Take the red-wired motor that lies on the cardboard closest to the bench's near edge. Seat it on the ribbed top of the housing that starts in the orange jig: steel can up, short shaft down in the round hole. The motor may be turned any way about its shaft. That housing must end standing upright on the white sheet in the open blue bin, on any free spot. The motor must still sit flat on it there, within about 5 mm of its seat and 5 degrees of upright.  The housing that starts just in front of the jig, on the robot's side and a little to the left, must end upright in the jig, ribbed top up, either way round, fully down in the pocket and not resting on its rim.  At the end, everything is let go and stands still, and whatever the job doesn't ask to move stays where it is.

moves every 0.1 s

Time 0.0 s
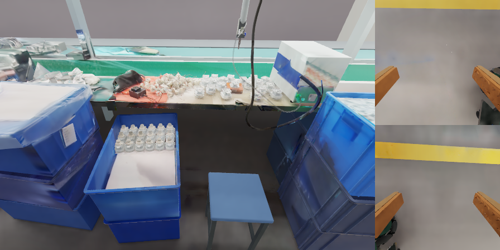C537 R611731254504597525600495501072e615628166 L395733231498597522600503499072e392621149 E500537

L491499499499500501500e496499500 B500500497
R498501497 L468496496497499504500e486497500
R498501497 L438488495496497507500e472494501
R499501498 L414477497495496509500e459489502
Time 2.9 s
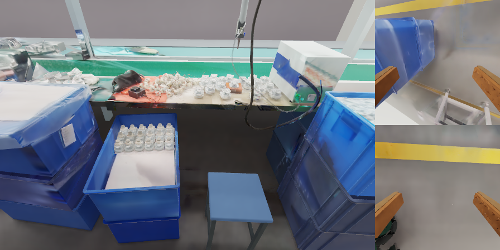C537 R611731254504597525600495501072e615628166 L284635249457589486590543494072e321572183 E500537

L460429507490489502500e482453545
L481425521493490498500e487453551
L502428532495492493500e493457557
L523434543498496488500e500461560
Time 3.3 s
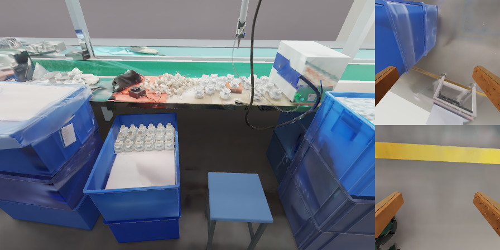C537 R611731254504597525600495501072e615628166 L279604258467590471593535503072e316553205 E500537

L540443550499500484500e506468560
L550453550500503482500e511474557
L554464544500506482500e513481550
L551472536499507484500e514487542
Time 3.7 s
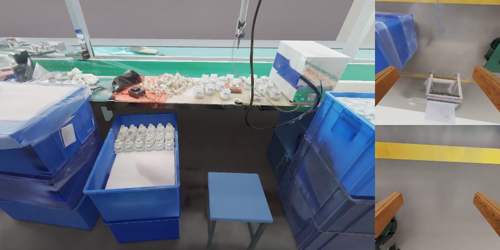C537 R611731254504597525600495501072e615628166 L300585277491595470600509498072e320543226 E500537

L540481526499506487500e512492531
L524490515500504492500e507496517
L509497506500501497500e503499506
hold
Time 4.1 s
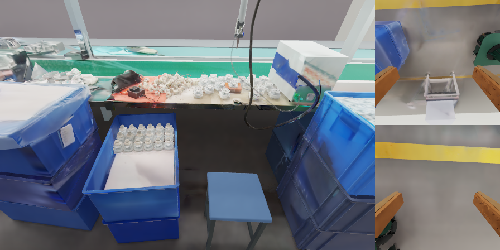C537 R611731254504597525600495501072e615628166 L309581283499595470600499493072e323541234 E500537

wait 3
B505502495
B509504491
B514505486
B517507484
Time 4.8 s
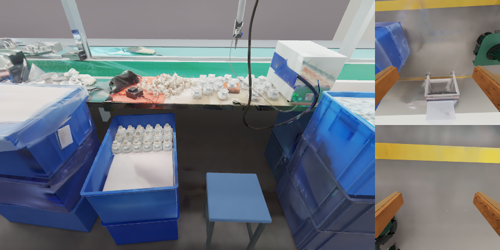C537 R612731254504597525600495501072e615628166 L309581284499595470600499493072e323541235 E500537

B518507483
B518508482
B518508482
B518508482
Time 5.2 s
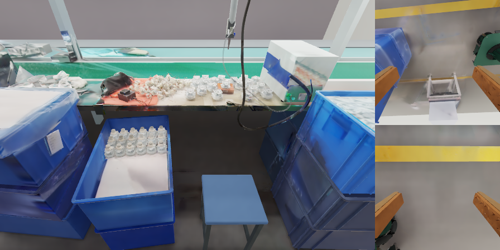C537 R606734259504597525600495501072e609632170 L303584289499595470600499493072e317544241 E500537

B518508482
B518508482
B518508482
B518508482
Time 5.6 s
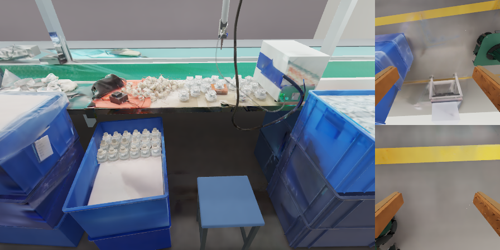C536 R608730255505597525600495500072e610627167 L306580289499595470600499492072e319540240 E500537

B518508483
B517508483
B517508482
B517508482
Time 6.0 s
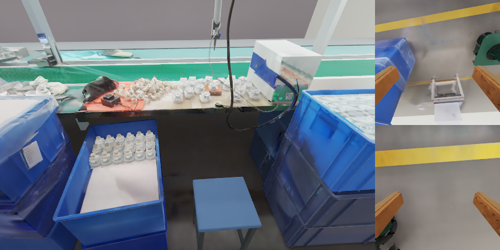C537 R610733253504597525600495500072e613630164 L308583285499595470600499492072e321542236 E500537

B518508482
B518508482
B518508482
B518508482
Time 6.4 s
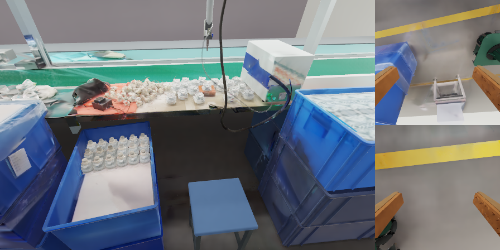C536 R608732255505597525600495499072e611629166 L307582289499595470600499491072e319541240 E500537

B518508482
B518508482
B518508482
B518508483
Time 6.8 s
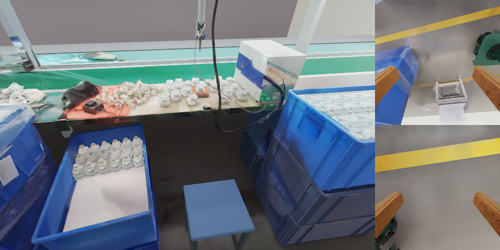C537 R609733257504597525600495500072e612630168 L307583288499595470600499492072e320542240 E500537

B517508482
B517508482
B517508482
B518508482
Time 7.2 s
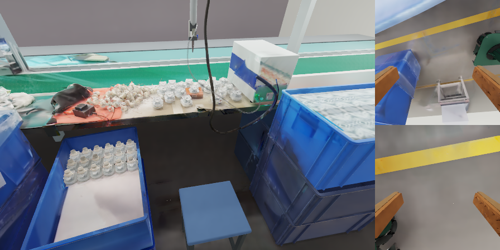C537 R609731257504597525600495500072e612628169 L306581288499595470600499492072e320540240 E500537

B518508482
B518508482
B518508483
B517508483
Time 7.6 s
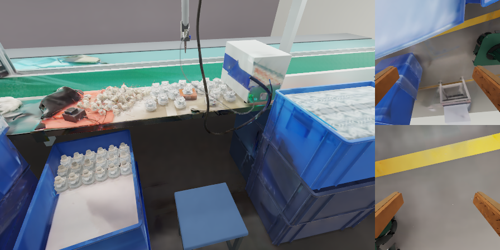C538 R609731253505597525600495500072e611629165 L307581286499595470600499492072e320541238 E500537

B517508483
B517509482
B518509482
B518508482
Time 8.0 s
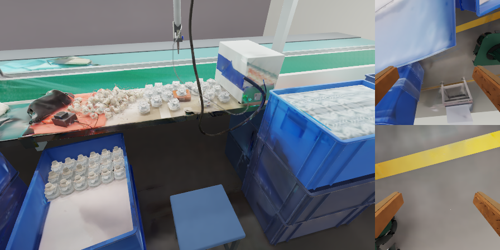C537 R614730255504597525600495501072e617628167 L311580284499595470600499493072e325540236 E500537

B518508482
B518508482
B517508482
B517508482
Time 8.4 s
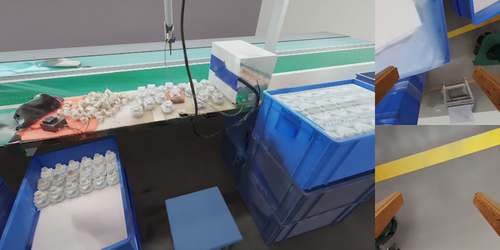C537 R608732255504597525600495500072e611630166 L306582287499595470600499492072e319542238 E500537

B517508482
B518508482
B518508482
B518509482
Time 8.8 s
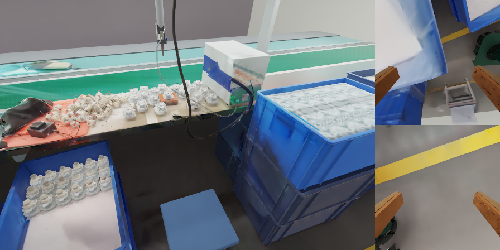C537 R610729258505597525600495500072e613626169 L308579291499595470600499492072e321539242 E500537

B518509482
B517509482
B517508483
B517508483
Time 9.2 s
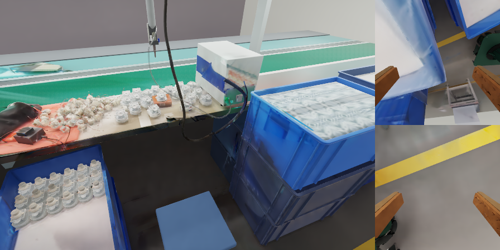C537 R610731258504597525600495501072e614628169 L308581287499595470600499493072e321541239 E500537

B517508482
B518508482
B518508482
B518508482
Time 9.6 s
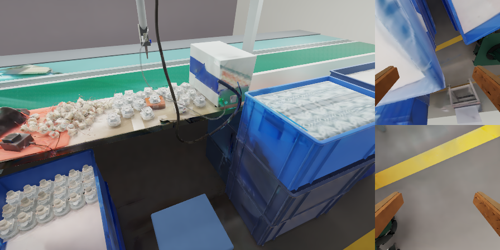C536 R607735256504597525600495500072e610632167 L305585287499595470600499492072e318545238 E500537

B518508482
B518508482
B518508482
B517507482
